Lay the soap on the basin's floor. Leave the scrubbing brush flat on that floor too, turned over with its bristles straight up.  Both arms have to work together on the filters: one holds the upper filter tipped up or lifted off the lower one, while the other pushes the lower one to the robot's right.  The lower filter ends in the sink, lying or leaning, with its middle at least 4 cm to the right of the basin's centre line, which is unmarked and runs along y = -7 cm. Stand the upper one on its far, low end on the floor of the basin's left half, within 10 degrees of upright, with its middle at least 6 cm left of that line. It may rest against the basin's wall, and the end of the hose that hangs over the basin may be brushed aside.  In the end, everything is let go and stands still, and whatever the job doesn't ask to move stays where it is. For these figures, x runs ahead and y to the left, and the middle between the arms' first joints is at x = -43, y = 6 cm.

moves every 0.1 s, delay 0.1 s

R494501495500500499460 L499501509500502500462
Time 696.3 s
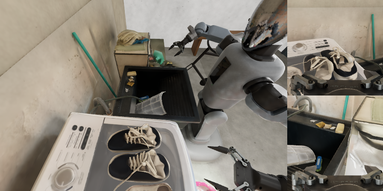C552 R559651490425560472464499593103e699620481 L548612268413528540542503591104e694620270

R488502489500500499460 L497502517500505500462
R474503475501499498466e485484524 L494504537499510499471e497479490
R464505467501499496485e475479534 L493505551499513498490e494473485
R458510455501497494495 L492509564498516497500
R454510453501498494500 L491508569498518498500
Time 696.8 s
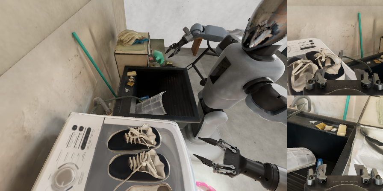C552 R547653482427563474466499594062e690614491 L546613284419529551555503584066e691614265

R453511451501498494500e435456551 L491510572499519498500
R454515453502497493500 L491512571499518498500e466482469
R456524456502497490500 L492516570499516498500e462481469
R457531460502498488500 L493520569499516498500
R466547466502499488500 L494522569499515498500
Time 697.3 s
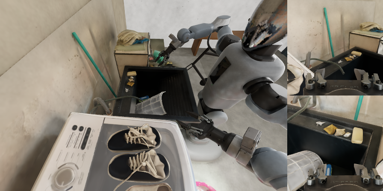C552 R523660458436572473463502593061e656599512 L540619318439533572577503564066e676608251

R484534482501499492500 L497514541499509499500
R496514497500500497500 L502505515500503500500
R499501503
hold
hold
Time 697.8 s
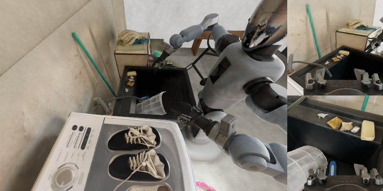C552 R517670452443578474463504593061e637597515 L539623332447534578583503556066e664606244

hold
R499507499 L499503507500501499500
R498513497500500499500 L498506513499502499500
R497528495500500497500 L498513528499505499500
R494538493501500497500 L496518539499507499500
R494552492501499495500 L496523551500510499500
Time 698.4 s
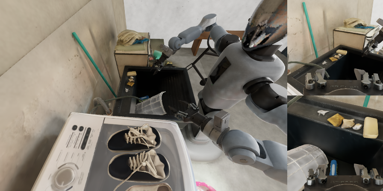C552 R515677450444579474463505593061e631598515 L537627339450535579585503553066e656604242

R494558490501499494500 L495525556499511499500
R495562492502500491500e451500494 L495527557499510498500
R495562493502500489500e445498490 L494526556499510498500
R492558497503499488500 L494527556499510498500
R493559497503499487500 L492527555499510498500
